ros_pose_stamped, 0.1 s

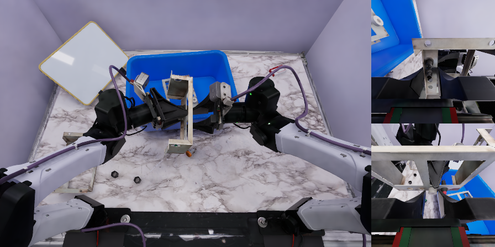R 263 15 204, 0 100 -9, 99 1 16, 38. L 275 43 209, 45 -89 -10, -14 -18 97, 37. Camera -24 32 715, 47 0 -89, 1 -100 1
right_pose: {position: {x: 0.2627, y: 0.0152, z: 0.2038}, orientation: {x: -0.479, y: -0.560, z: -0.514, w: 0.438}}
right_gripper: {position: 0.0379}
left_pose: {position: {x: 0.2752, y: 0.0432, z: 0.2092}, orientation: {x: 0.736, y: 0.095, z: 0.225, w: 0.632}}
left_gripper: {position: 0.0365}

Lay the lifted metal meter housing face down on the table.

right_pose: {position: {x: 0.2644, y: 0.0158, z: 0.2076}, orientation: {x: -0.479, y: -0.557, z: -0.519, w: 0.437}}
left_pose: {position: {x: 0.2753, y: 0.0433, z: 0.2092}, orientation: {x: 0.736, y: 0.095, z: 0.225, w: 0.632}}
left_gripper: {position: 0.0000}
